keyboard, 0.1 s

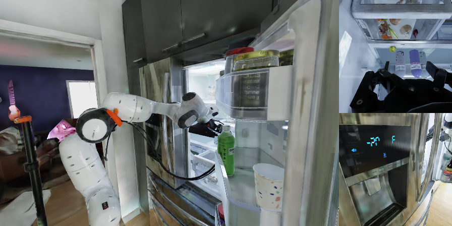R 273 266 828, 54 70 46, -65 1 76, 88. Camera 661, -1 15 99, 100 4 0

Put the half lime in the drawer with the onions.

> d9 f7 w5
